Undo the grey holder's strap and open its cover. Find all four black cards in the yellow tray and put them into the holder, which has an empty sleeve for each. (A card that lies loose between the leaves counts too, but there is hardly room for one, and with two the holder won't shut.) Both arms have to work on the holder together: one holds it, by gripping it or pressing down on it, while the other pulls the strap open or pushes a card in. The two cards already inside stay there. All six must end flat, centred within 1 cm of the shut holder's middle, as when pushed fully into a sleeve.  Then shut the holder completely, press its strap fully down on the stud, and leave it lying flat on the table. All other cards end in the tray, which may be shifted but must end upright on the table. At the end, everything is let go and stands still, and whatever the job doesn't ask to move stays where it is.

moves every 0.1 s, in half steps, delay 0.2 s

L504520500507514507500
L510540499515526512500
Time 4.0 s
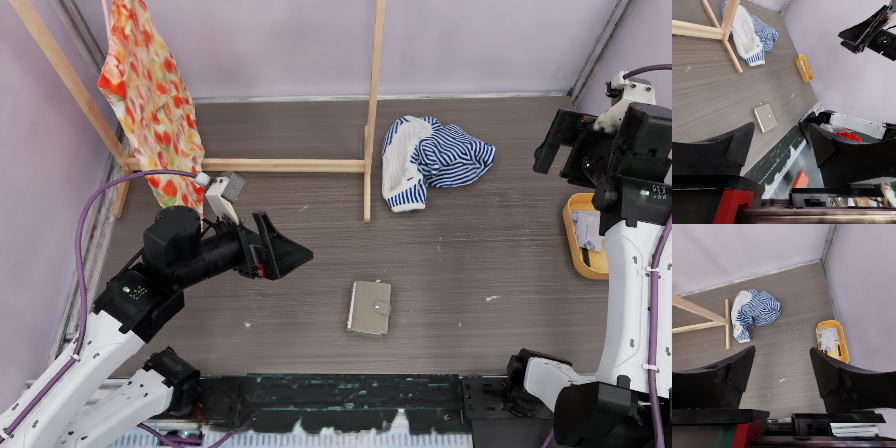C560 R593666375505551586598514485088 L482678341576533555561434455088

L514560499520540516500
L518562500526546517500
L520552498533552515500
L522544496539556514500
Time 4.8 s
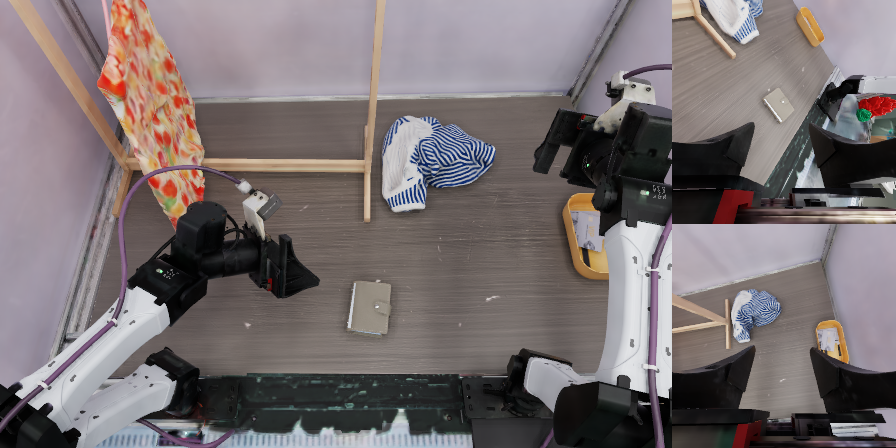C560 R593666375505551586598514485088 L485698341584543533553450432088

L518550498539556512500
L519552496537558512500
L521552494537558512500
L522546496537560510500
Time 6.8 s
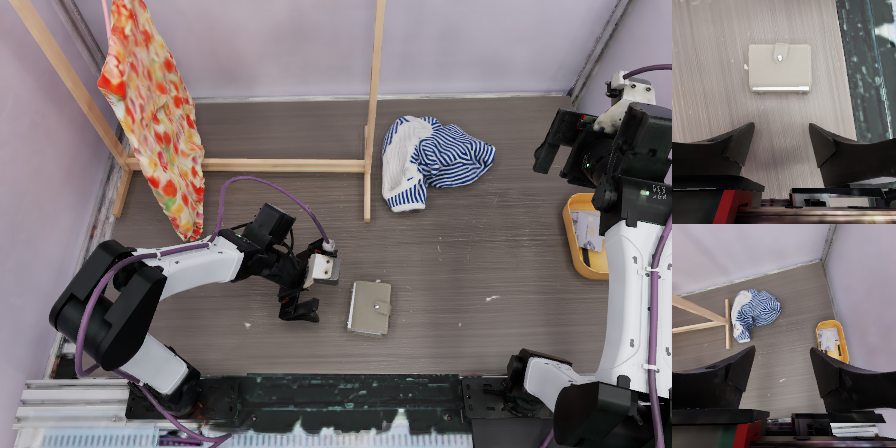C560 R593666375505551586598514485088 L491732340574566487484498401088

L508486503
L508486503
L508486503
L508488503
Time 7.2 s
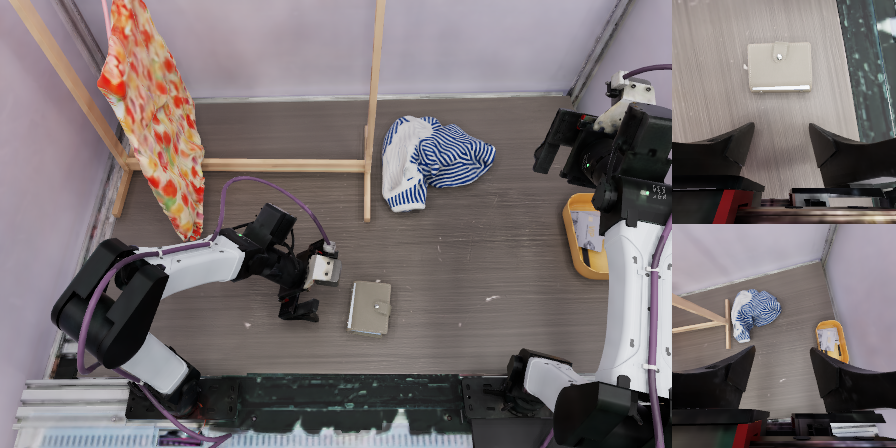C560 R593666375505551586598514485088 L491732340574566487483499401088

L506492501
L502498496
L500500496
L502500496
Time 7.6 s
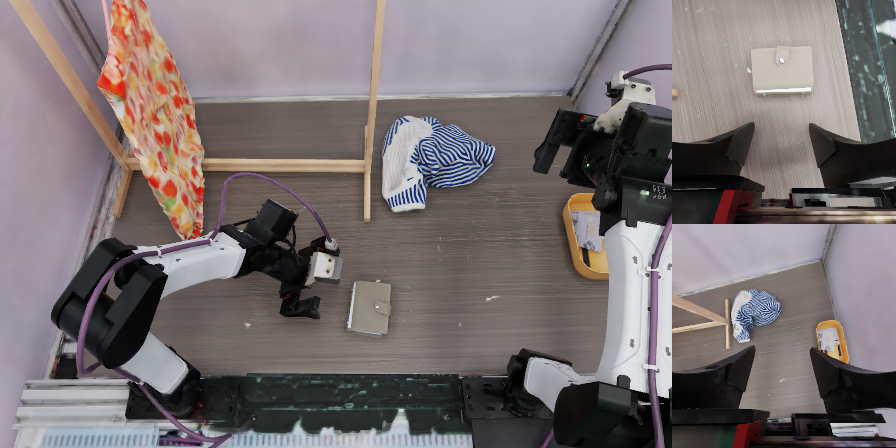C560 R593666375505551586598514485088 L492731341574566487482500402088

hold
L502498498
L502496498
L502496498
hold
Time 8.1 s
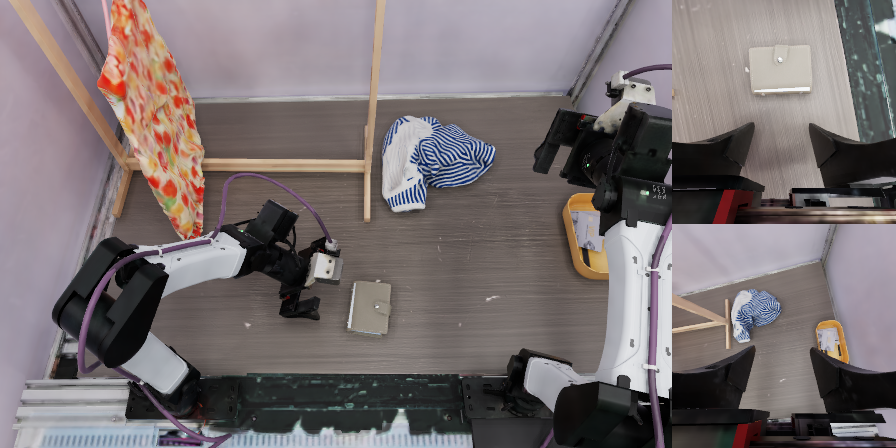C560 R593666375505551586598514485088 L492731341574566486482499402088

hold
hold
L520508498500494500482
L541518492500490500482
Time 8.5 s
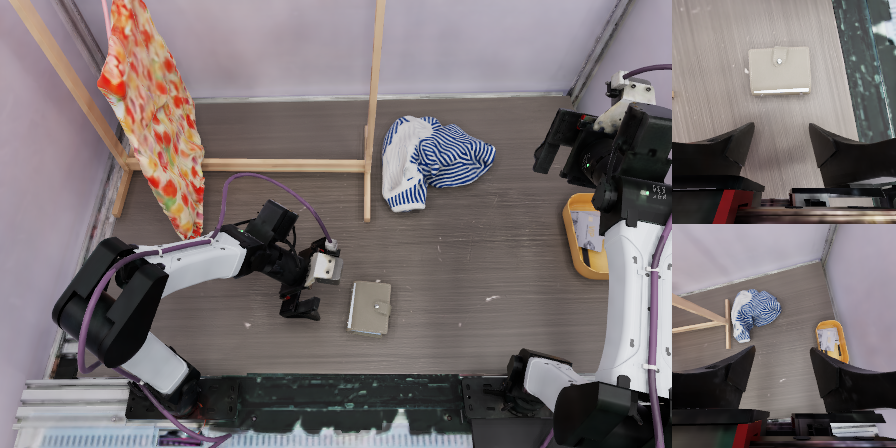C560 R593666375505551586598514485088 L492731340574565485481499402088

L555524491502488500477
L555534495502484502489
R483520490489510507495 L544534502502476504492
R468538481477518512495 L542530506502470504500
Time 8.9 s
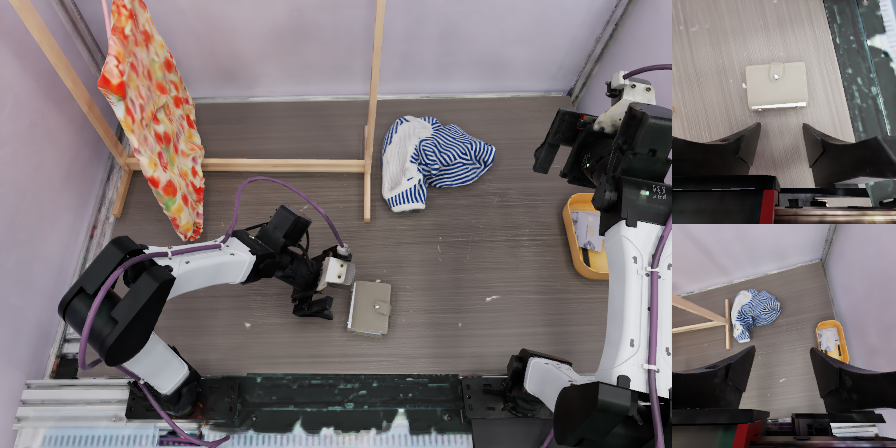C560 R593666375505551586598514485088 L500731338575564484479500402065

R452556473466528519491 L547522509502458504500
R449566467460534522494 L555516512502446504500
R457566464458540522491 L559516512502438504500
R462560462460544520494 L560518520500432504500
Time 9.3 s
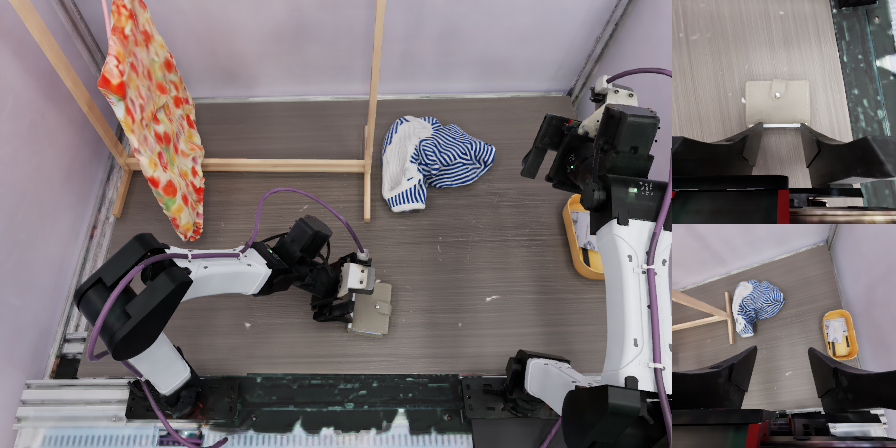C560 R586671373506560580596517480080 L508733336576564490487499401061

R462552462462546520491 L557518530500426504500
R459544464464546518494 L558516540500424504500
R459540466464546518491 L556516544500426504500
R500500500500500500494 L500500500500500500500
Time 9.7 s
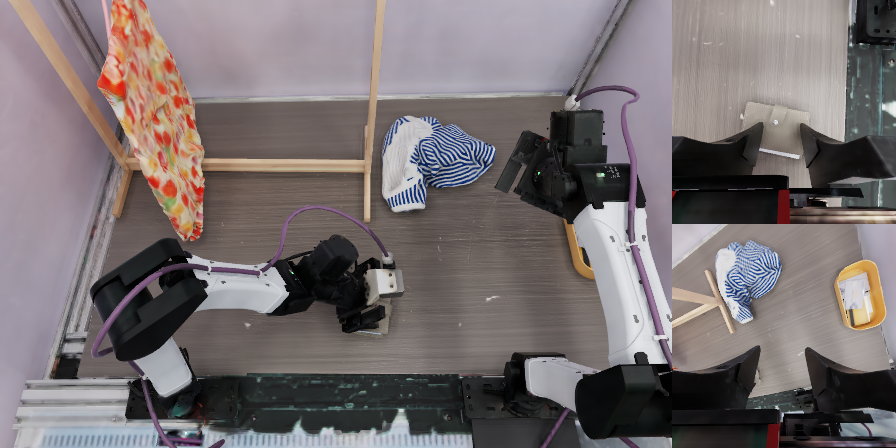C560 R578683368509578562590520462070 L519733334577564504505499400060

R500500500500500500500 L500500500500500500500
R508488505508496497500 L469502491498516500500
R498492502 L471502507
R498496504 L480502500
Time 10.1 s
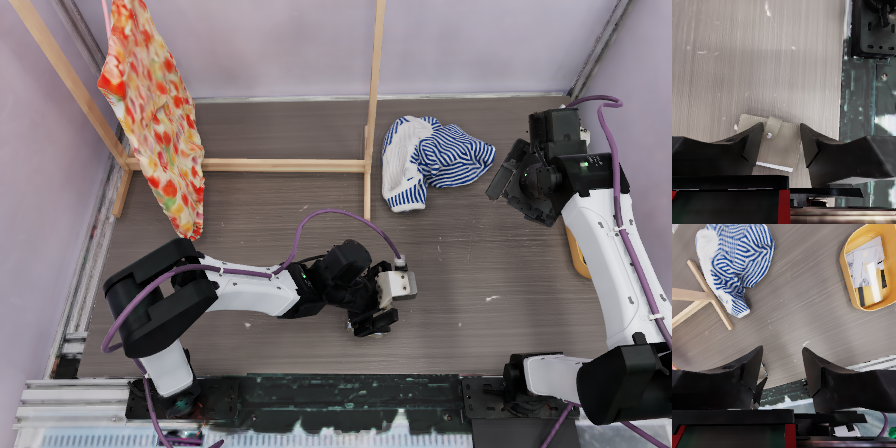C560 R575687366510584554587519454063 L523733333577564504507497400060

R498496502 L482502500
R498496502 L482502500
R496496502 L484502502
R498496502 L487502505
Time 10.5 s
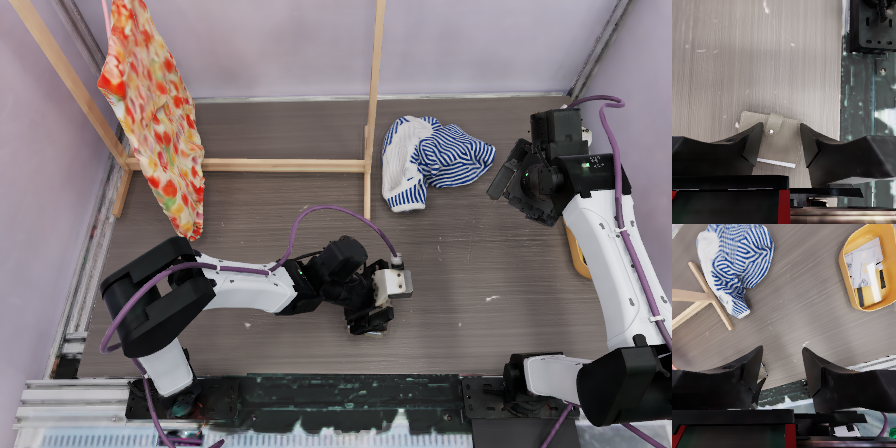C560 R576687366510583554587519454063 L521733332577564502505497400060

R498496502 L493502507
R502496502 L497502506
R502496502 L499502506
R504498500 L499502506
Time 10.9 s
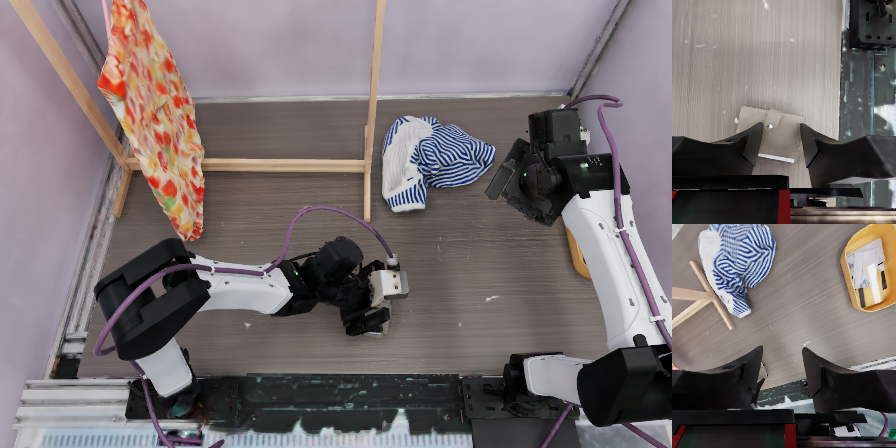C560 R575687366510583555587519455063 L520733332577564502505497400060

R502498500 L499502506
L499502506
L500502504
L500502504
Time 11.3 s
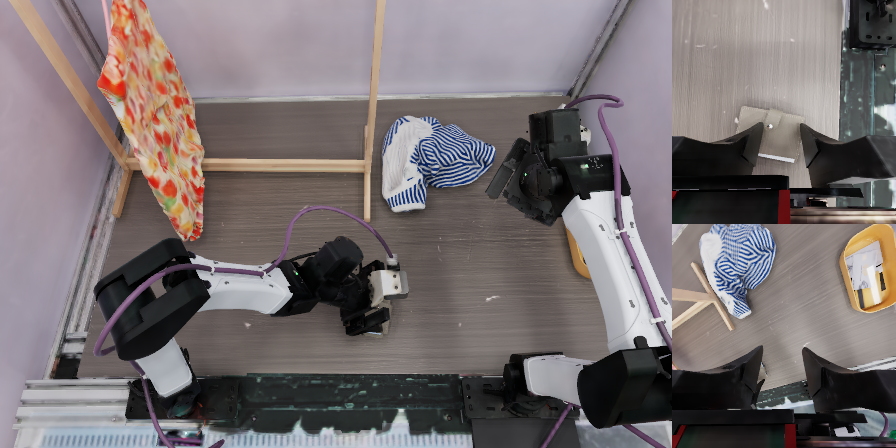C560 R575687366510583555587519455063 L520733332577564502505497400060

L500502504
L498484504502498500460
L496466504502500500460
L467466509502508500473
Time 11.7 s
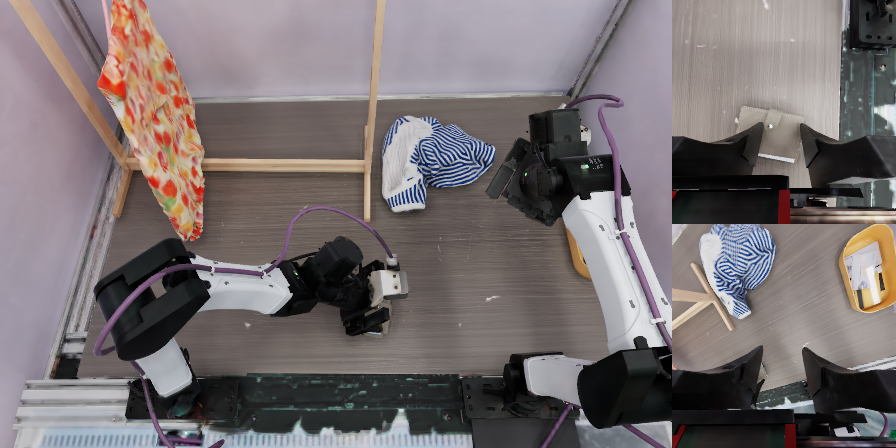C560 R575687366511583555587519455063 L520733333577564503506497400054

L443470510500518500500
L422482514500524500520
L413498503498532502520
L440504482496532502514
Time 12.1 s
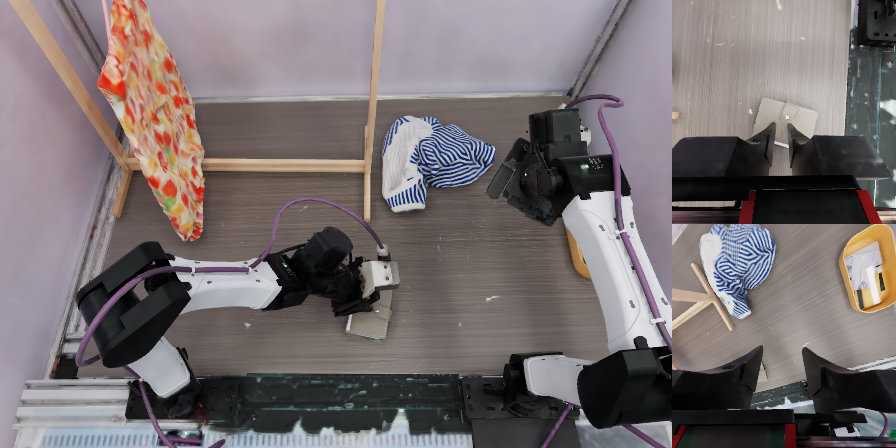C560 R575687366511583555587519455063 L514729338576564507508501400023

L450502475494534499521
L458498474494534499520
L456496481494530497515
L466494480494526497500
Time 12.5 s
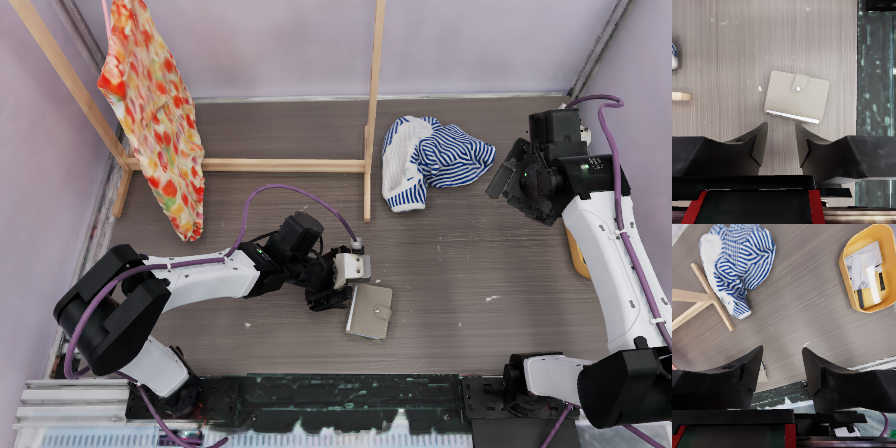C560 R575687366511583555587519455063 L502730341575566502500503400052

L486490475494522495500
L501490470492518495500
L507498473493514493500
L508508477493512493500
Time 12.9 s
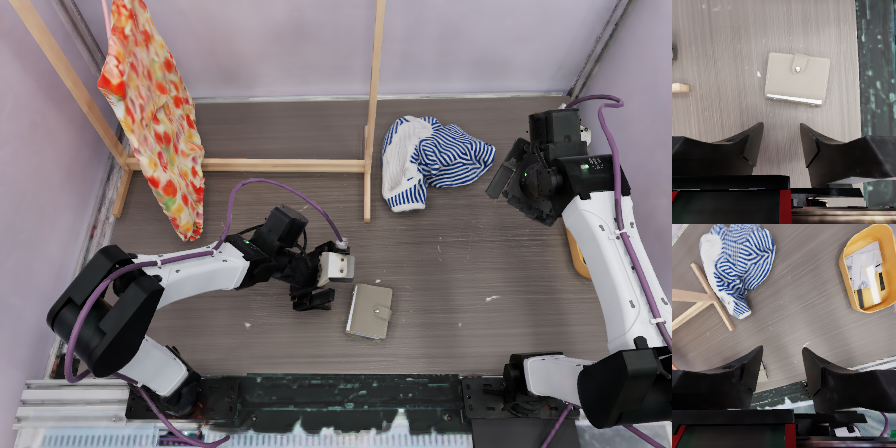C560 R575687366511583555587519455063 L496730342573568497493504400060

L508514477493510493500
L510510481493510493500
L514510485493510491500
L515512487493508491500
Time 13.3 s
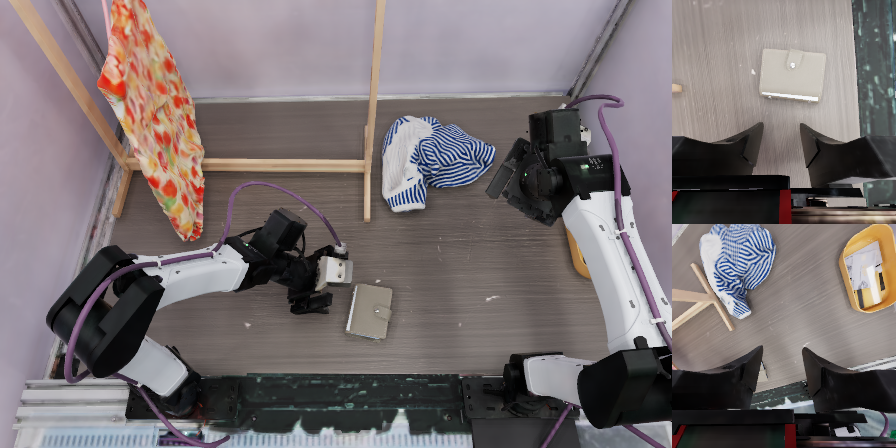C560 R575687366511583555587519455063 L495732341573568496491503400060

L513518487493508493500
L512520485493508493500
L513516487493508493500
L513508487493508493500
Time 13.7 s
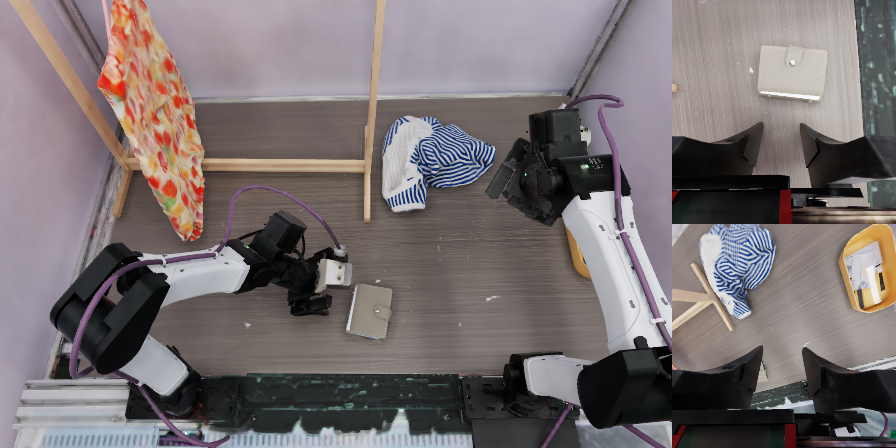C560 R575687366511583555587519455063 L495734341573568496491504400060

L513504487493508491500
L513500487493508491500
L514500485493508493500
L514500485491508493500
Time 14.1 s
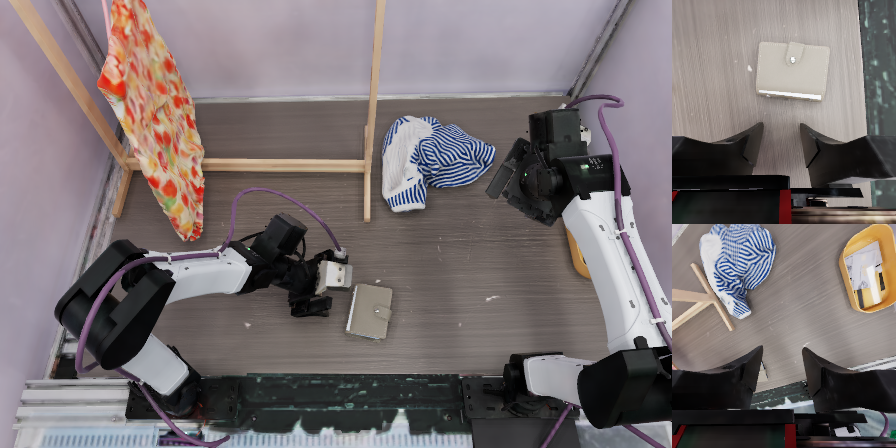C560 R575687366511583555587519455063 L495736341573568496491504400060

L514500483491508493500
L512500485493508493500
L511496491496506496500
L508494497
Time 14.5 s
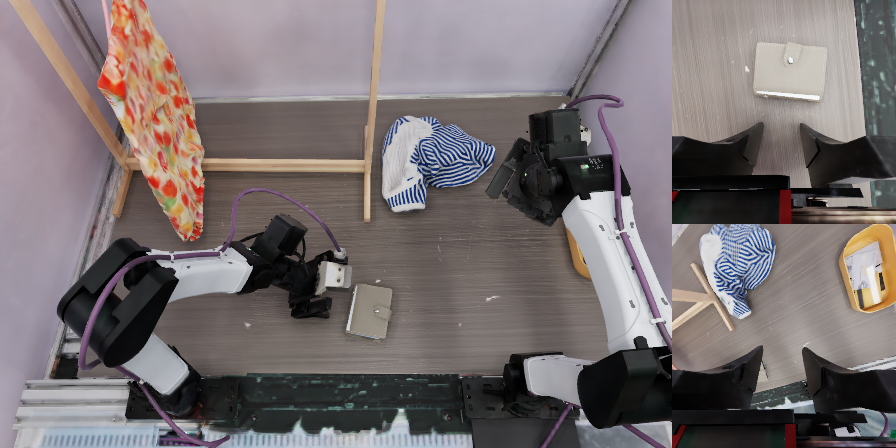C560 R575687366511583555587519455063 L495736340574567493489502401060

L506496499
L504496500
L504496502
L504496502
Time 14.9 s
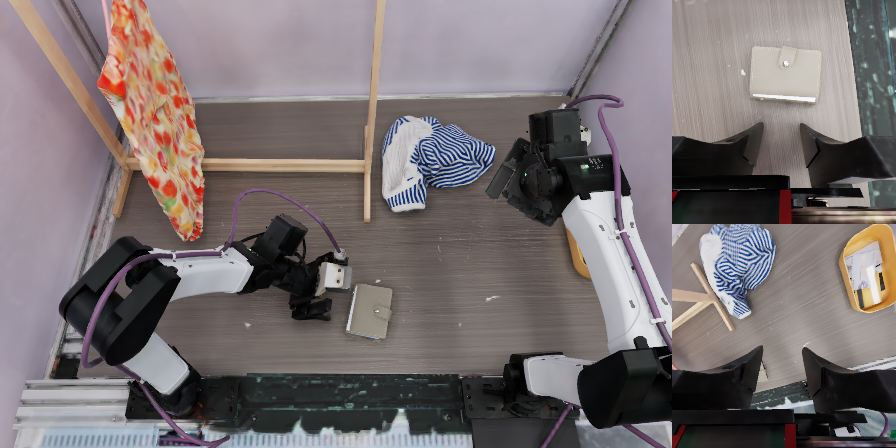C560 R575687366511583555587519455063 L496736339575566491488500401060

L504496504
L502496504
L501496506
L502498504
L502498504
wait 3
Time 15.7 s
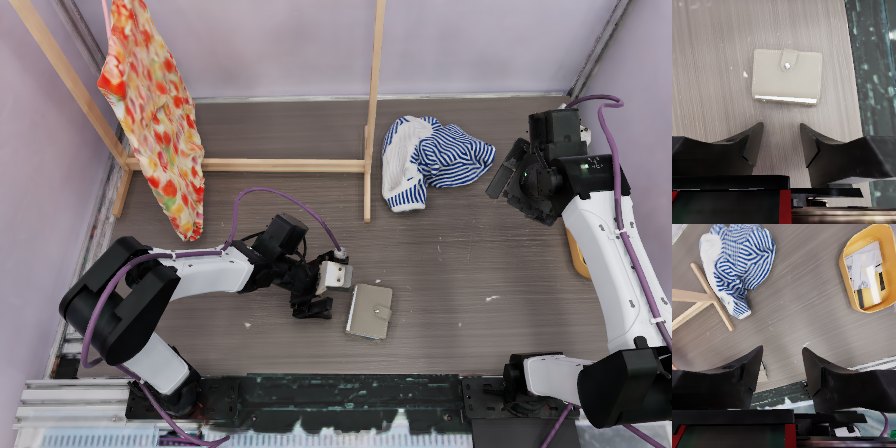C560 R575687366511583555587519455063 L497735339575565491488501401060

L496502500
L496504498
R500500500500500500477 L507508495498504502500
R500500500500500500477 L515512489496508502500
R500500500500500500484 L525514488496510502500
L529510487496510500500
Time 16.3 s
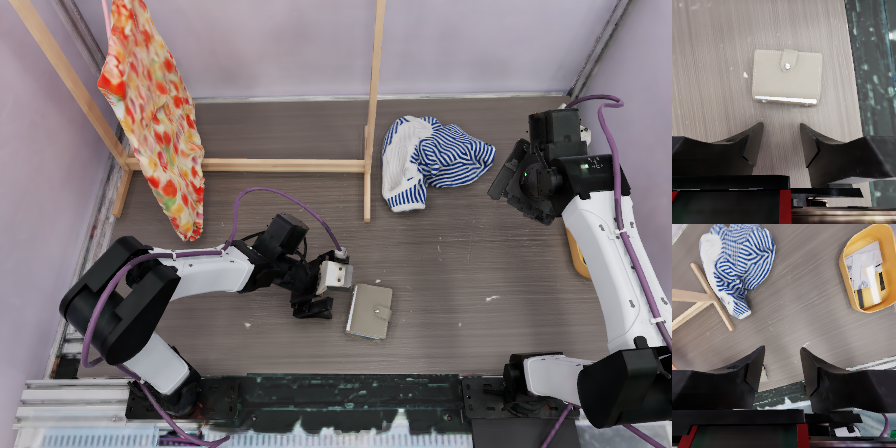C560 R575687366511583555587519455049 L497736339575566490487501401060

L535502487498500498500
L543498490500492498500
L555494493500476496500
L562496500502462498500
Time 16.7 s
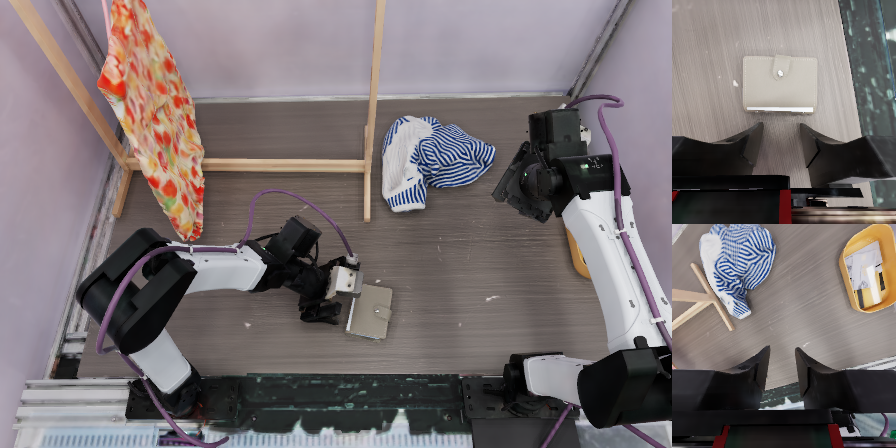C560 R575687366511583555587519455040 L502738336573566485482498402060

L565496509502450496500
L565500513500444496500
L564500519500440496500
L562502522498436496500
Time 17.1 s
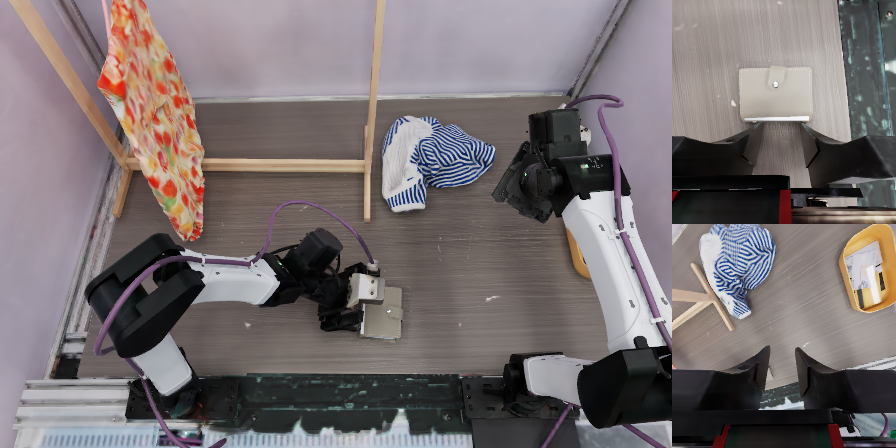C560 R575687366511583555587519455040 L511737333574567494492499400060

R487514489489510505500 L567496531501436494500
R476530479479518512500 L569492537501434494500
R465544470470528515500 L564494541501438494500
R465548464466534517500 L556494542501440494500
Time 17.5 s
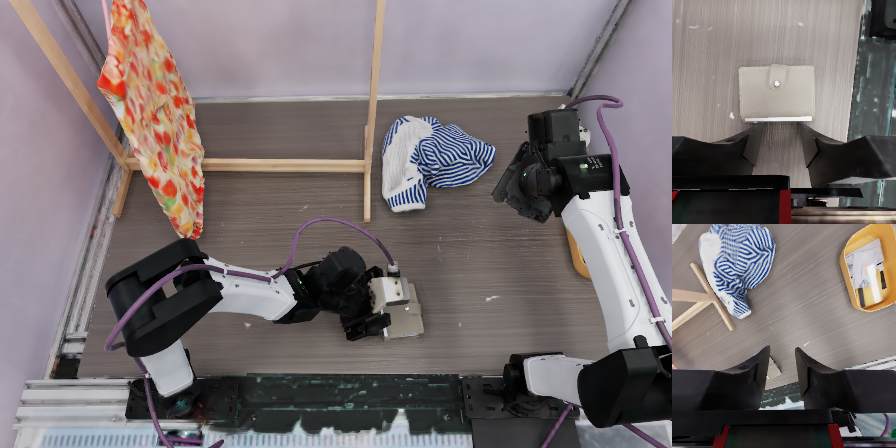C560 R573688366510585552586519452040 L522738333573568512517500401060

R466546460466538517500 L550492541503444494500
R466542458466540517500 L546494541503446494500
R466542458466540517500 L531492533503458494500
R462544458464540518500 L514494525501470494500
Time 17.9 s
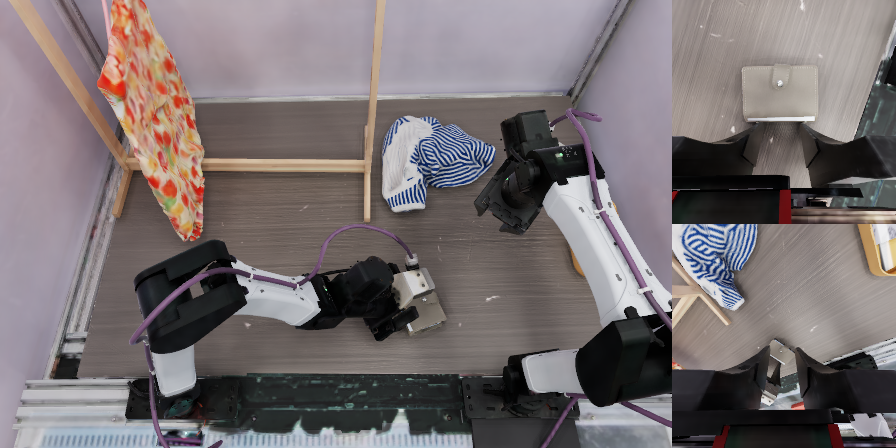C560 R568695362509592537578517440040 L529738336569567526535500406060

R460544458464540520500 L492468517500478496481
R458546456462540520500 L485440509500484496481
R458550454460538520500 L495436506505474490472
R459556452458538520500 L510434505512464481485
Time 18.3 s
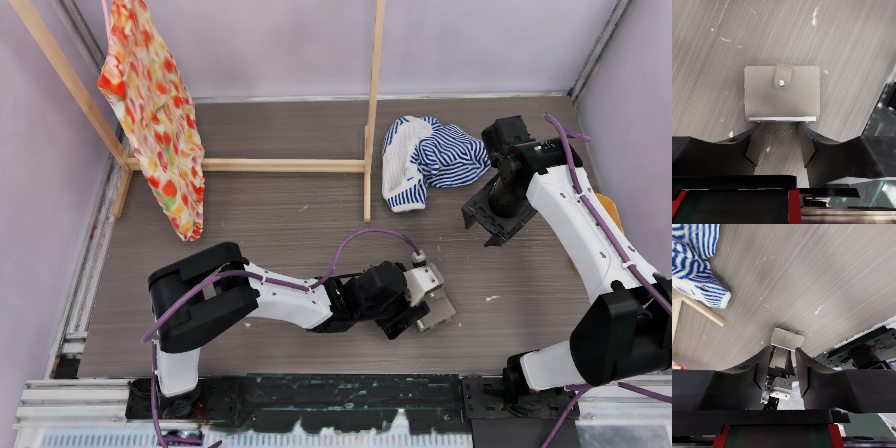C560 R562702358507598519563511423040 L531738337565568533545500410042

R459570448466530517500 L527444511517456474476
R459582446473522511500 L531458511517454474485
R461584448481514508500 L532462521517454472490
R473556469489510505500 L523470528513462475500
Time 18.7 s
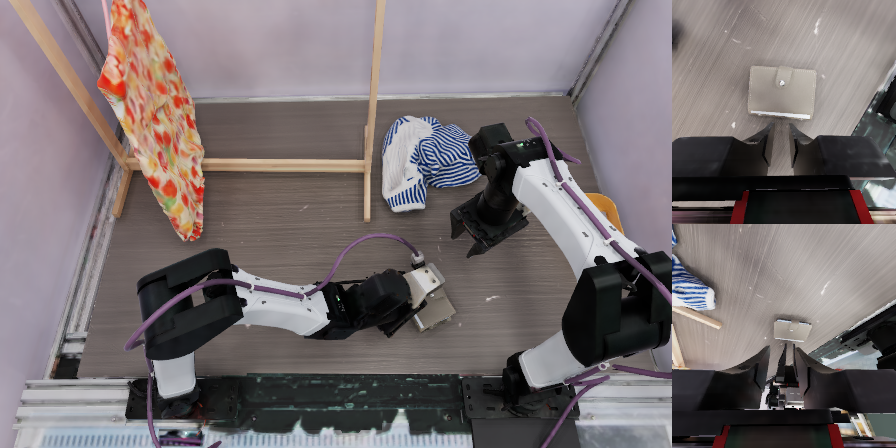C560 R557709354501600506552504415040 L532734335564565541553502415019

R480550482496508504500 L521474530512466477486
R485546486496506502500 L519474528510468477486
R486552480494504501500 L524470524510470477493
R488550479494502501500 L524472521510474479500
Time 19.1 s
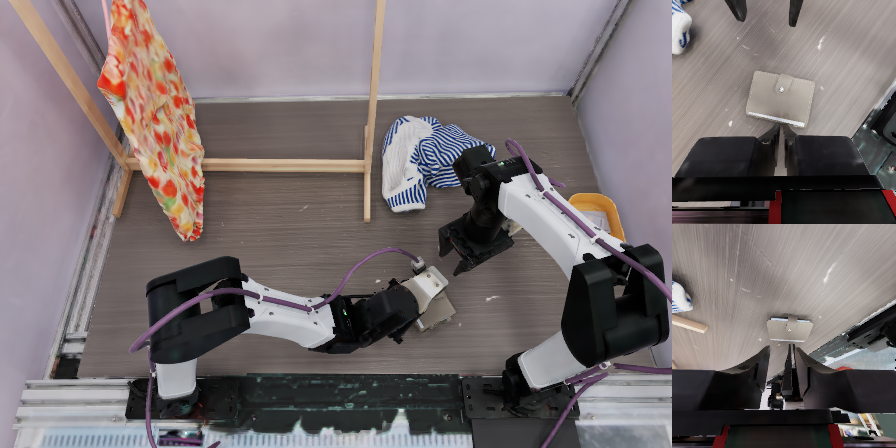C560 R553717350499600502549502413040 L534733335561560552563503422004

R492544481494502501500 L522472518510478479500
R494538481494502501500 L518472520508478481500
R494534479494502501500 L514474520508480481500
R496534478492502499500 L514474518508480483500
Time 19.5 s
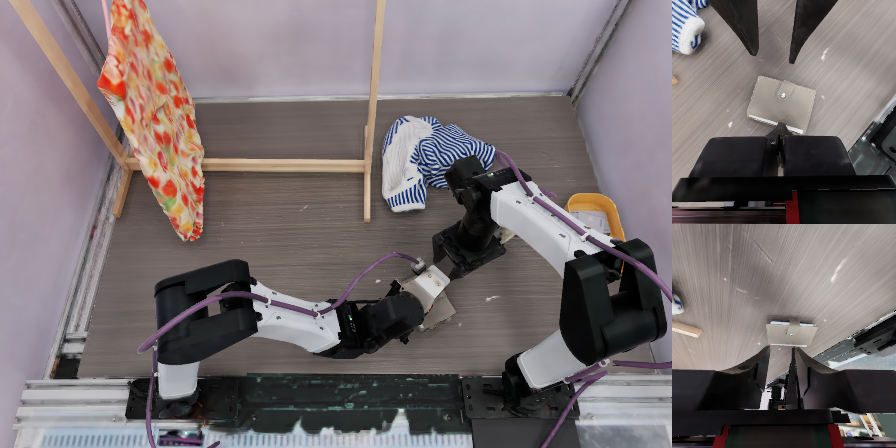C560 R551722350499600502549502413040 L536732336559556558568503427000

R496534476492502499500 L515476516508482483500
R496532476492502499500 L515478516506482482500
R500528476492502499500 L513478515506484484500
R502522476492502499500 L512476517506486484500
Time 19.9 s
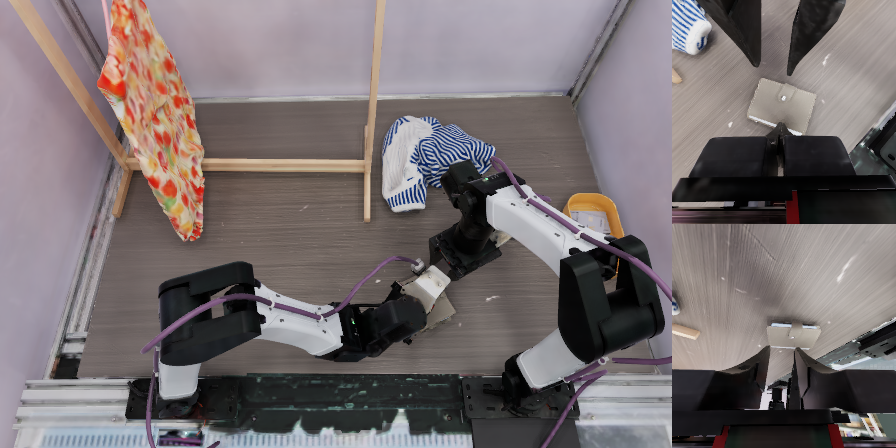C560 R549725350499600503549503413040 L537732336558554562572503430000

R504518478492502499500 L511476515506488484500
R506516477492502499500 L511478515503488486500
R506516477490502499500 L509482513503490488500
R507518475490502499500 L505488509503494492500
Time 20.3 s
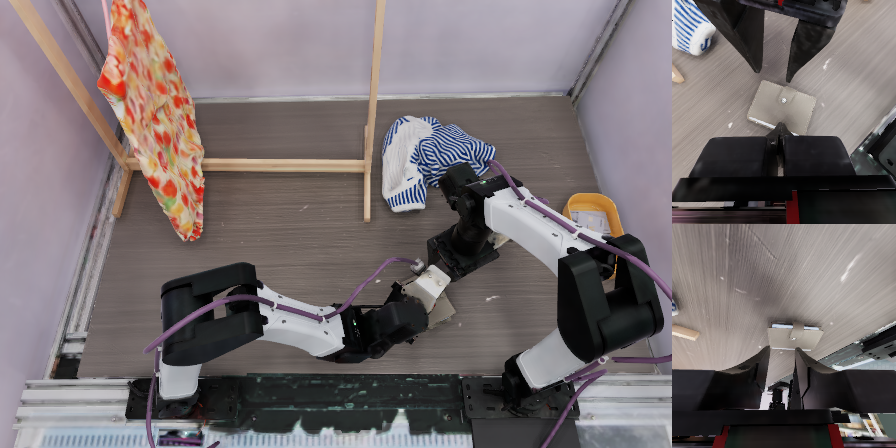C560 R549726350498600504548504412040 L538731337557551564574502433000

R506514479492502499500 L504494504
R504508484494500499500
R501502494
L496504498
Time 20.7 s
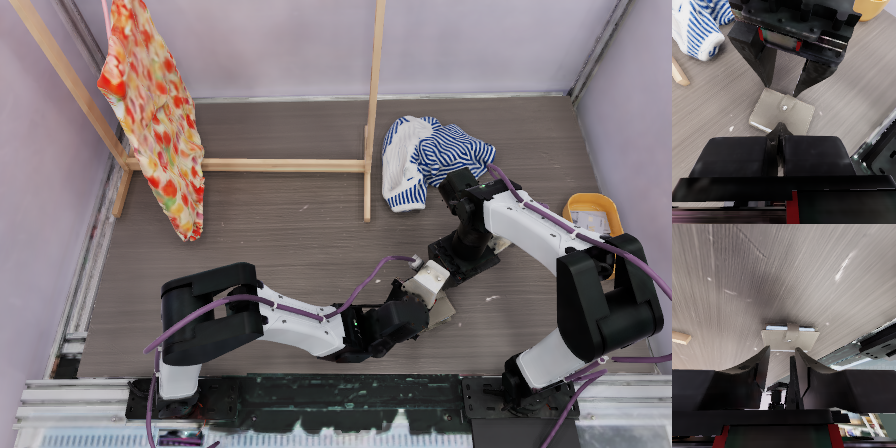C560 R549728347499600500548501412040 L539728338557548567576500435000

L496504498
L496504498
L496504498
L498504498
L496504498
L496504498
L498504498
R495508491500504500500 L498512502498506502500
R490516483500506500500 L499520506498510502500
R490520477500508500500 L499522506500510502500
R490524477500508500500 L497528506500508502500
R493520487504508500500 L491530507500506504500
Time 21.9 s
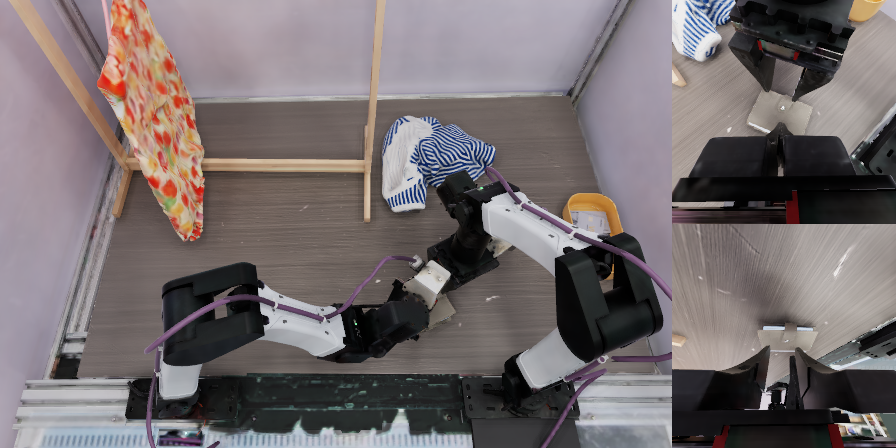C560 R548730345500600498547498412040 L540729337560548565574498433000

R493516493506506503500 L489530507
R492512495506504503500 L489524509
R494510499506504503500 L489524509
R494512501506502503500 L489526509
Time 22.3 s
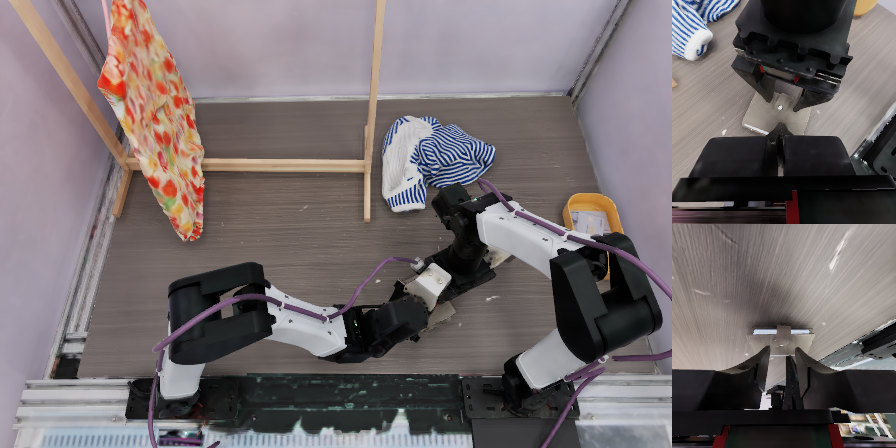C560 R548734342500600497545497411040 L541732337561548563573498431000

R496514502 L487528509
R498514500 L487528509
R498510498 L487522509
R498508498 L485522507
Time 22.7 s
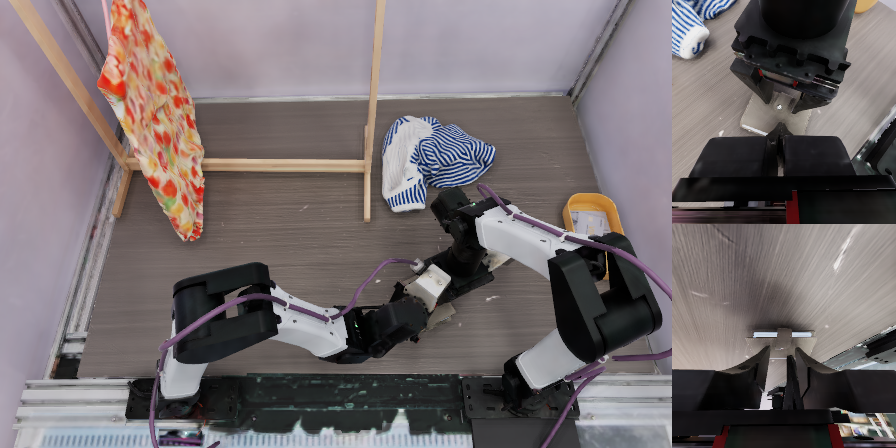C560 R547735343499600498544499410040 L541733337561548563573498431000

R498506496 L483522506
R500506496 L481522506499500506500
R501504494 L483522506499500506500
R501506494 L483522506499500506500
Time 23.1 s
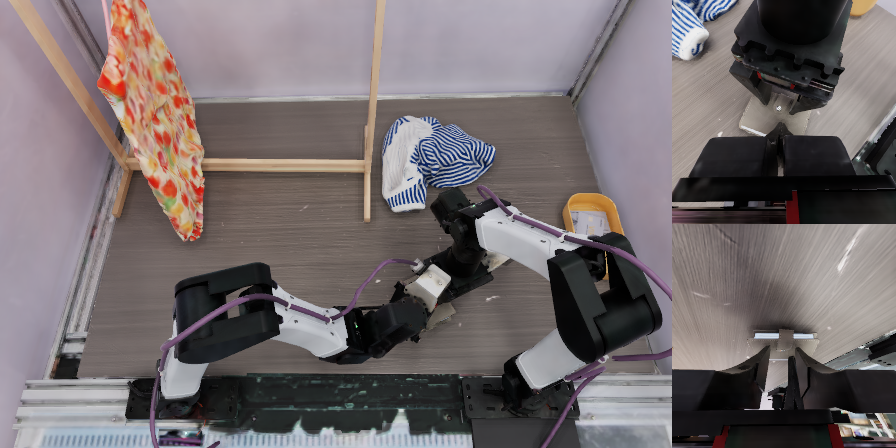C560 R547735343499600500544500410040 L541733338562547563573497431000

R501504494 L483522506499500508500
L483522504499498508500
L483522504499498510500
L484522502499498510500
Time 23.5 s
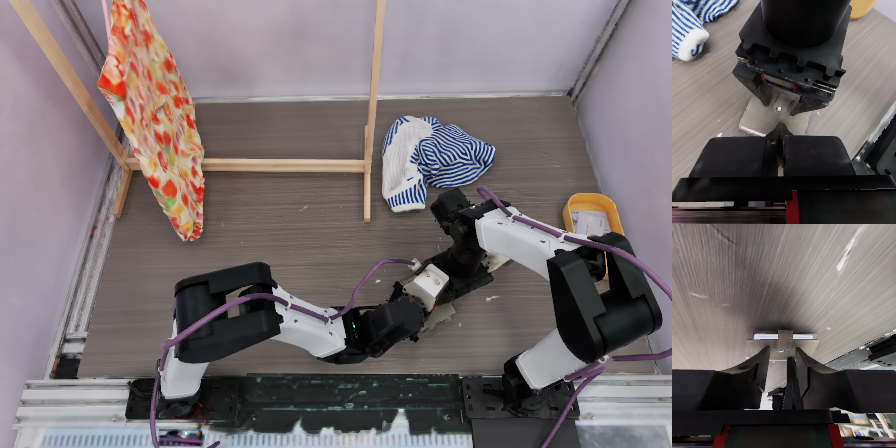C560 R547736343499600499544500410040 L541733338563546563572496431000

L484522502499498510500
L484522502499498510500
L484520502499498510500
L484520502499498510500
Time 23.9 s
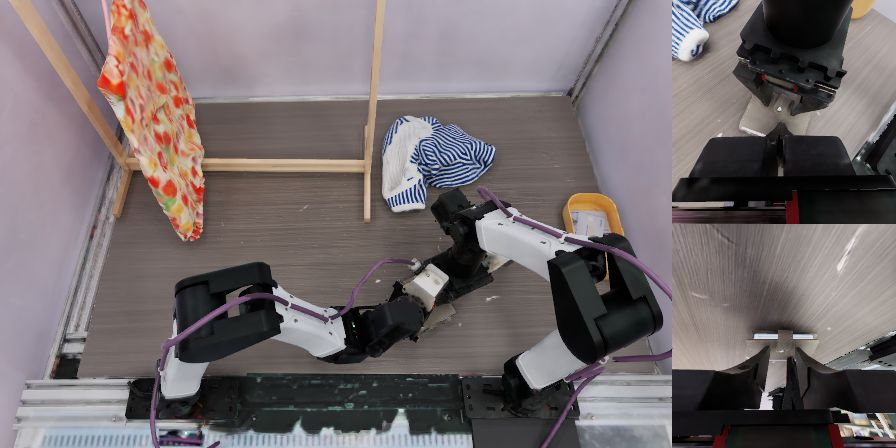C560 R547736343499600500544501410040 L541733338563545563572496431000

L484520502499498510500
L484520502499498510500
L484520502499498510500
L486520503499498510500
L486520503499498510500
L486520503499498510500
L486518503499498508500
L486518503499498508500
L486518503499498508500
L486520503499498510500
R500502498498500500469 L486520503499498510500
R500502498498500500469 L486520503499498510500
R500500500498500500477 L486520503499498510500
R500500500498500498491 L486518503499498508500
R500500500498500498491 L486518503499498508500
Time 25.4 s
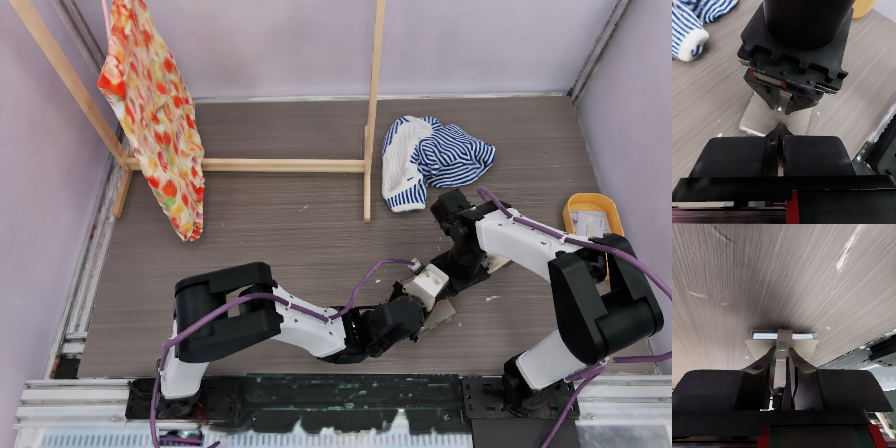C560 R547736342499600500544500410020 L541733338563545563572496431000

R500500500498500498491 L486518503499498508500
R502496500495500506490 L486520503499498510500
R502490502493500511490 L486520503499498510500
R506486503488500523490 L484520502499498510500
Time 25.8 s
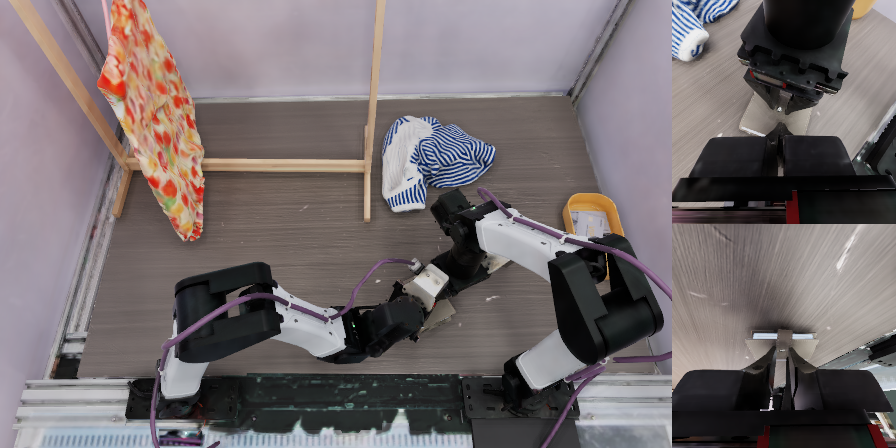C560 R547736342499600500544500410020 L541733338563545563572496431000

R508484505483500532490 L486520503499498510500
R511480509480498540490 L486518503499498508500
R513478509479496544490 L486518501499498508500
R519476512482494540490 L486518501499498508500
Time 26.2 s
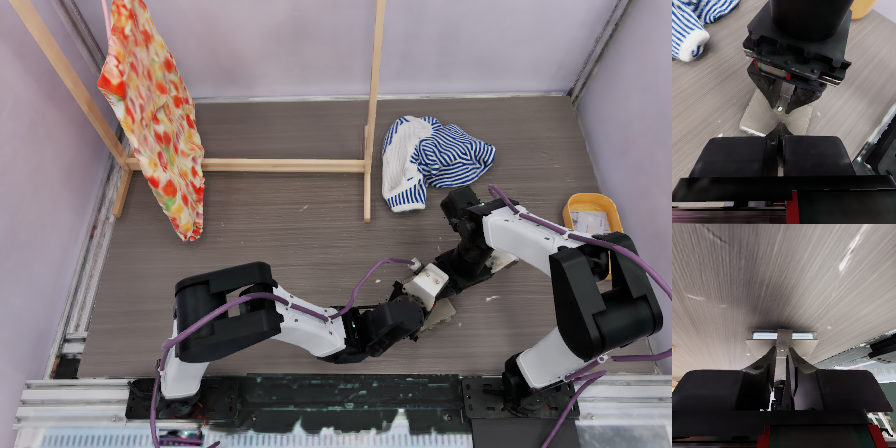C560 R548735343486599494542500409020 L541733338563545563572496431000

R521476514485494533490 L486518501499498510500
R524476517489494525490 L486518501499498508500
R526478517492494519490 L486518499499498510500
R530478519492496517490 L486518499499498510500
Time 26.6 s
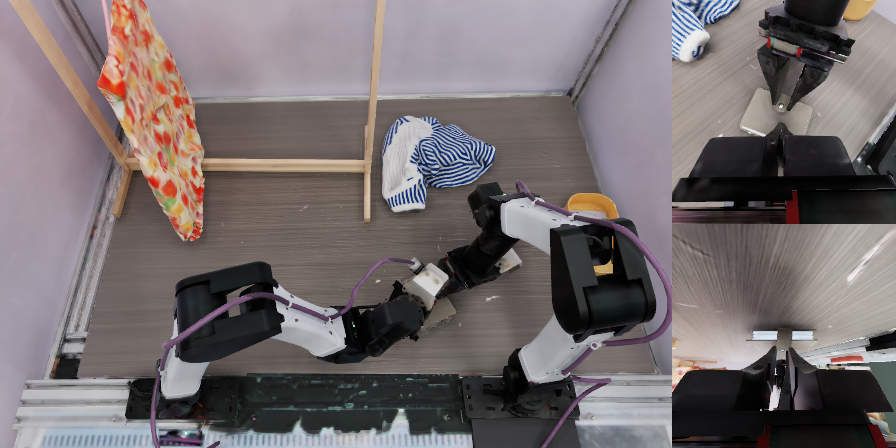C560 R548735343467593485542500409020 L541733339563545563572496431000

R534478520494496516490 L486518499499500510500
R534478520497496510490 L486518497499500510500
R530480519 L484518496499500510500
R526482517 L484518494499500510500
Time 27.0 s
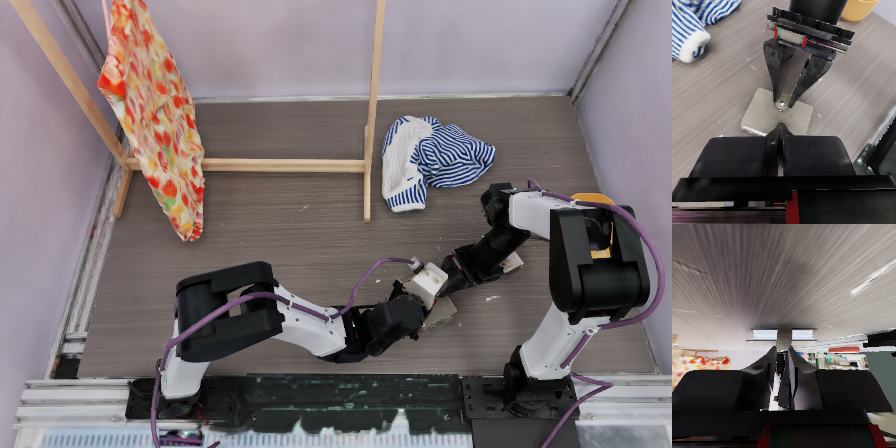C560 R549734344457588480542500409019 L542733339563544564572496431000

R524482517 L484518494499500510500
R524482517 L484518494499500510500
R524484517 L484518494499500510500
R523486514 L484518494499500510500
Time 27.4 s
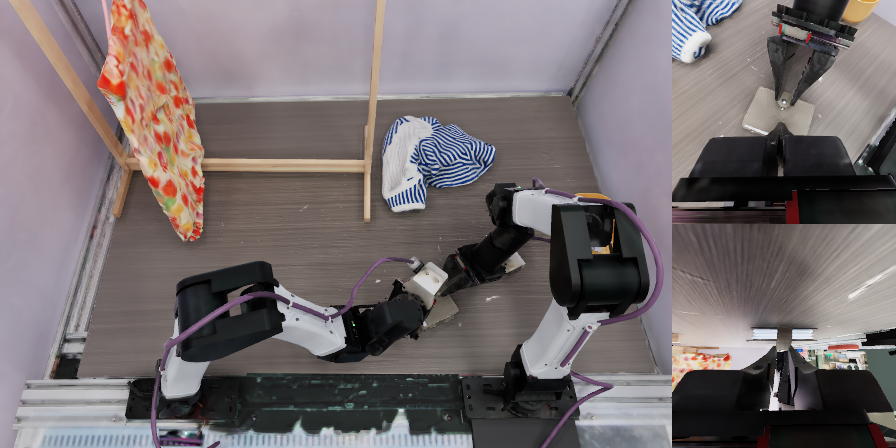C560 R550734344455587479542500409019 L542732339563544564572496431000

R519494512 L485520492497500512500
R513500509 L487522491497502512500
R509504507 L487522491497502512500
R507506507 L487520491497502512500
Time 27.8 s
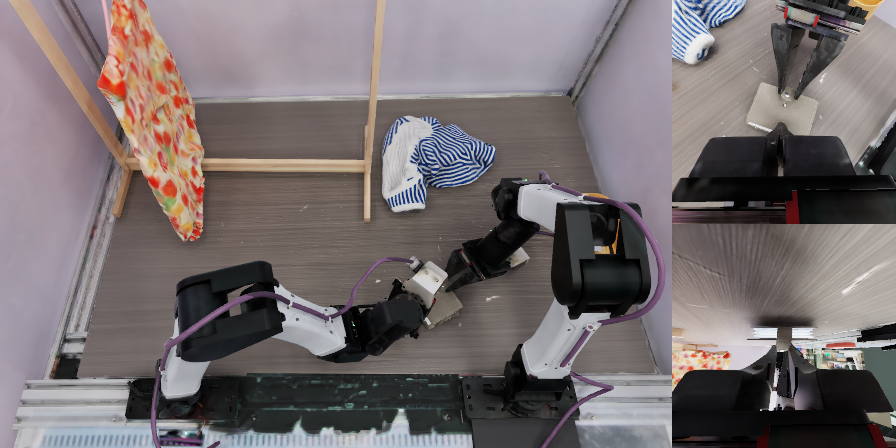C560 R552731345454586479544501410020 L541732340563543565573496432000

R507506507 L487520491497502512500
R507506507 L487522491497502512500
R507506507 L487520491497502510500
R505506507 L487520489497502512500
R506504505 L487520489497502510500
R502504504 L489520489497502510500
